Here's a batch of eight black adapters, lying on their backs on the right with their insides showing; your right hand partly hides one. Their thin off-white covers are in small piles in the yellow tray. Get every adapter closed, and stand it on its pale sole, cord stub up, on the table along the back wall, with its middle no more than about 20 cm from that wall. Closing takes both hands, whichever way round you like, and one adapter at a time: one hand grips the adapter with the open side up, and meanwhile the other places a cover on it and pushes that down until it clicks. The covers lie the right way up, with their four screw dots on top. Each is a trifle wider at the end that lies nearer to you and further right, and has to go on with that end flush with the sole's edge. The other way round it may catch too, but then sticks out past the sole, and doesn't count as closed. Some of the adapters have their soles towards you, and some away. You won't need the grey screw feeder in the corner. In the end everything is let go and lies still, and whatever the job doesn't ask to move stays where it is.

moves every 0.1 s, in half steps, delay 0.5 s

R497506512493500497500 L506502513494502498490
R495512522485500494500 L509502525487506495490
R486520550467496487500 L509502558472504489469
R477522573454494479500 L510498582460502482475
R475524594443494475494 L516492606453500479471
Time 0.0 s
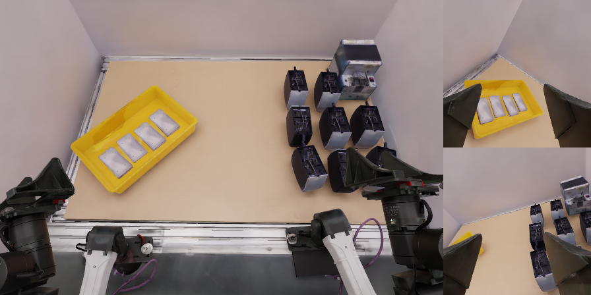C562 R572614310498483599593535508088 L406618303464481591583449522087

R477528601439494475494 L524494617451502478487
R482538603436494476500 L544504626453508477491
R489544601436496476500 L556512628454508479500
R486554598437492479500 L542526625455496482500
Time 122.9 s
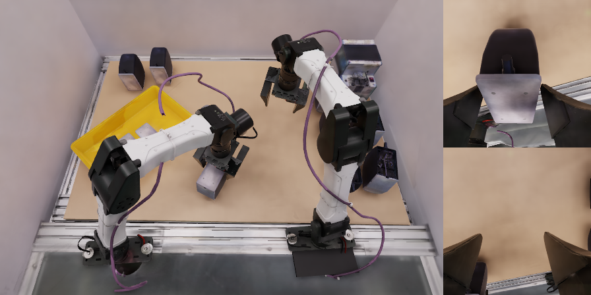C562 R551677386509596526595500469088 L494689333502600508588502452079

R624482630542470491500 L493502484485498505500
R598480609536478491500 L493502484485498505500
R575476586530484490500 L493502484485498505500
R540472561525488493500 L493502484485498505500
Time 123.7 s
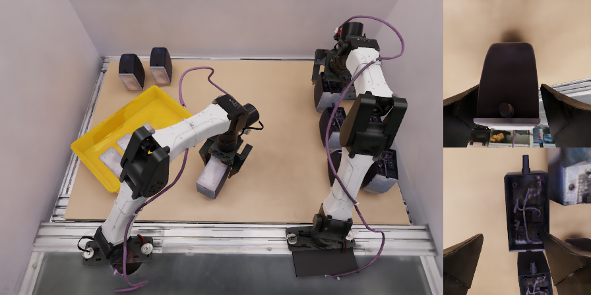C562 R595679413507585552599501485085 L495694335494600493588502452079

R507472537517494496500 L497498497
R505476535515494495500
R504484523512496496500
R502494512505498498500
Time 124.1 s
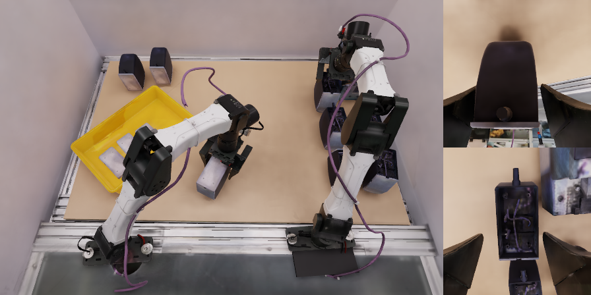C562 R596679415506584554599501487085 L495694333493599488588501452079

hold
R501502498
R500504496
R500504496
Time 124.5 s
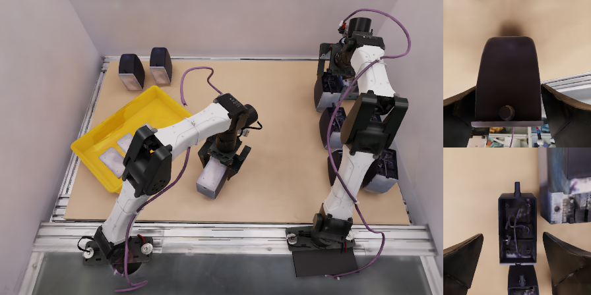C562 R596675419506580560600500490085 L494694333492599485588500453079

R500502496
R500502496
R500502496
R500502496
R500502496
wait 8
R502508490493502501500 L500500500500500500461
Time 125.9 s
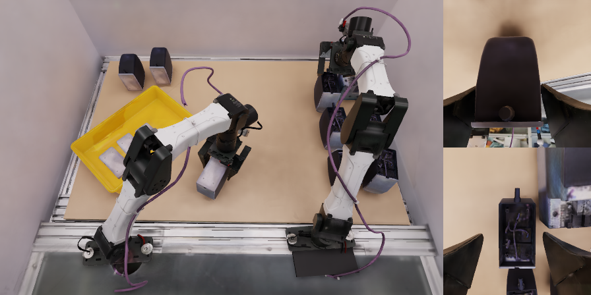C562 R597675420506579560600499491085 L494694333492599485588500453079

R502516479484502502500 L501500498500500500461
R507530483484502502500 L501500498500500500472
R510542491487504501500 L501500498500500500479
R510558497494504500500 L501500498500500500479
R510570502 L501500498500500500479
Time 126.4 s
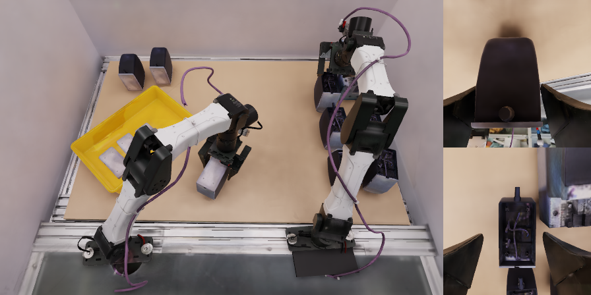C562 R596675419506580560600500491085 L494694333493599486588500453074

R508572497496502500500 L497472497508500497490
R509556495496502500500 L495446496514500493490
R510528502 L494402519533498481490
R509518504 L495356543554496468490
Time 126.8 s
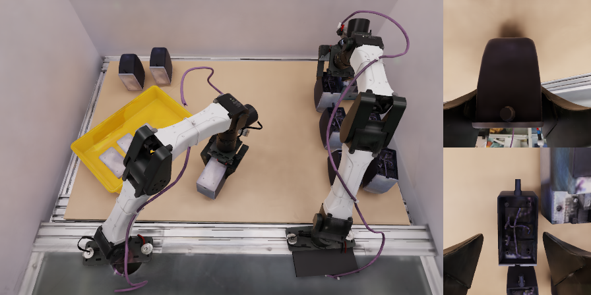C562 R596679417505583555600500491085 L494694333492599486588500453062

R509514504 L489314586573490458490
R507514503 L481284611581486455490
R508514501 L472274640583482454490
R508514501 L471276669590478454490
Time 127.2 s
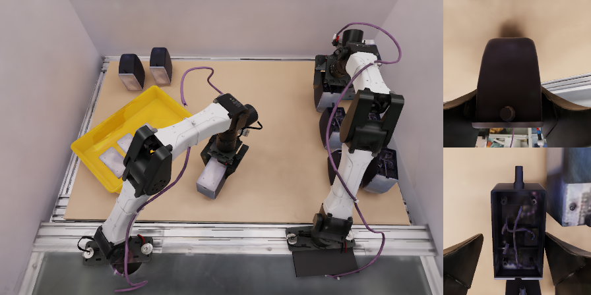C562 R596688415504586551600501491085 L494694333493599487588500453062

R506514500 L475280697600476450490
R506510500 L484276711612476446490
R504506501 L471274728622474444490
L458262742632472441490
